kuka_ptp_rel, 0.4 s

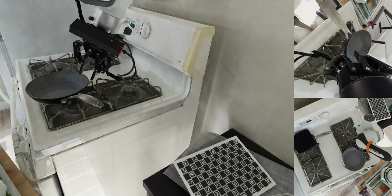R joints 13 -9 -15 -140 18 115 -46, 393 60 132, -26 33 -91, -50 76 42, 39. Camera 70 -466 410, 66 53 -53, 65 -76 4

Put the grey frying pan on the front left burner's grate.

PTP_REL {A1 0.04, A2 1.34, A3 -0.12, A4 0.72, A5 1.16, A6 0.12, A7 -1.54}
GRIP(39.6)
